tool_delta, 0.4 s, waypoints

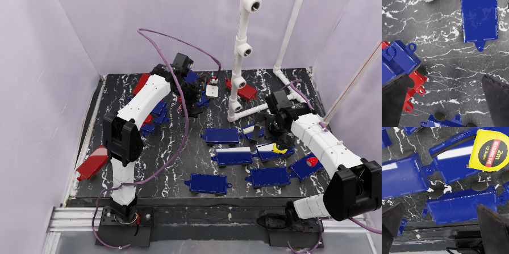R 254 797 421, 0 96 29, 97 7 -23, 91. L -7 747 574, 62 78 7, -14 20 -97, 92. Camera 939, -4 84 53, 100 5 0

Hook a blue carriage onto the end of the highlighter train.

R427415494532527415501 L428509417487453511501
